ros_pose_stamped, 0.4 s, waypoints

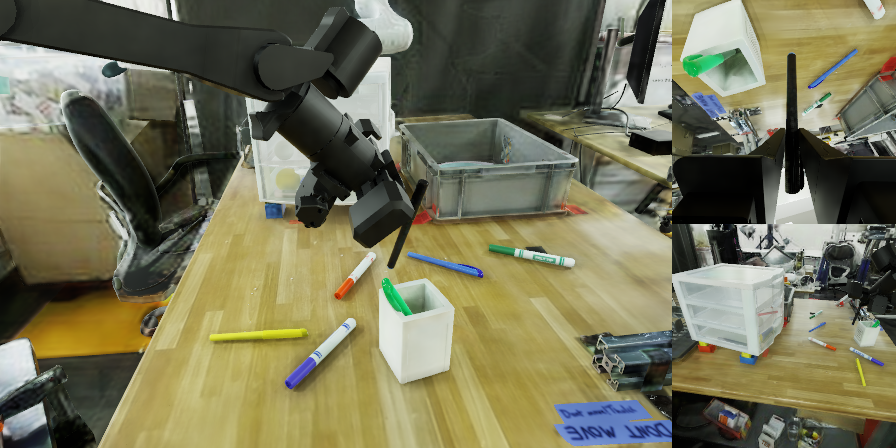R 597 -53 188, 64 -23 -74, 54 81 22, 10. Camera 249 -357 401, 56 70 -45, 77 -64 -5
pose: {position: {x: 0.5968, y: -0.0530, z: 0.1883}, orientation: {x: 0.306, y: 0.880, z: -0.004, w: 0.363}}
gripper: {position: 0.0102}

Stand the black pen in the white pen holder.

pose: {position: {x: 0.5853, y: -0.0894, z: 0.2104}, orientation: {x: 0.199, y: 0.900, z: -0.086, w: 0.377}}
gripper: {position: 0.0000}
